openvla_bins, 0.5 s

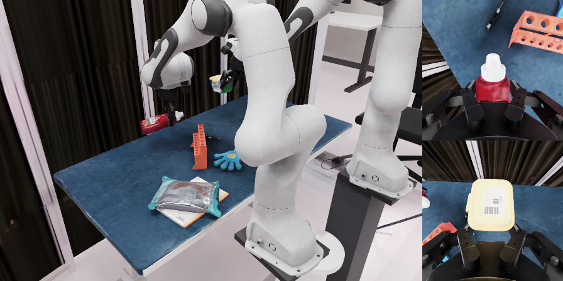R 75 -237 1427, -33 62 71, 69 -36 63, 65. L -171 -88 1371, -3 82 58, 31 55 -77, 62. Camera 735, 0 -87 -50

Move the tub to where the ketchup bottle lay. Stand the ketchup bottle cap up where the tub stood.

173 131 131 130 151 142 75 138 114 132 149 134 97 66
